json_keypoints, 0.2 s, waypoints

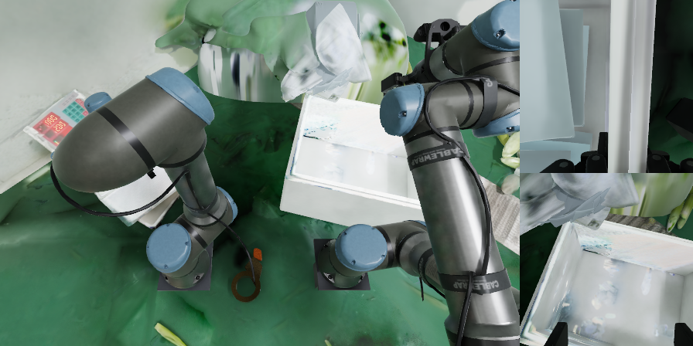R 340 -352 675, 47 -1 -88, 1 -100 1, 88. L 312 411 303, -22 -23 -95, -66 -68 32, 24. Camera -194 17 1204, 49 -1 -87, 0 -100 0
{"right": {"points": [283.0, -350.3, 780.7, 339.4, -297.7, 674.2, 340.1, -405.3, 675.7]}, "left": {"points": [338.0, 438.3, 417.2, 297.2, 395.7, 310.4, 326.4, 426.1, 296.3]}}

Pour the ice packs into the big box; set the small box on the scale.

{"right": {"points": [277.4, -356.9, 783.3, 333.8, -304.3, 676.9, 334.6, -411.8, 678.4]}, "left": {"points": [344.6, 445.2, 430.4, 306.4, 405.4, 323.4, 319.4, 418.9, 315.6]}}
